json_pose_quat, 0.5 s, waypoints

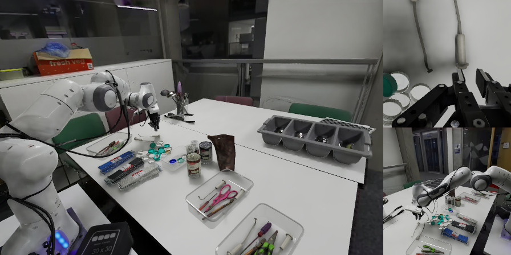R 733 368 78, 14 8 -99, 91 38 16, 23. Camera 27 -674 627, 65 64 -41, 68 -73 -7
{"arm": {"position": [0.733, 0.368, 0.078], "rotation": [0.035, 0.554, 0.829, 0.072], "gripper": 0.023}}

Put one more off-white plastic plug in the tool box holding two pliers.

{"arm": {"position": [0.739, 0.377, 0.059], "rotation": [0.045, 0.536, 0.840, 0.070]}}
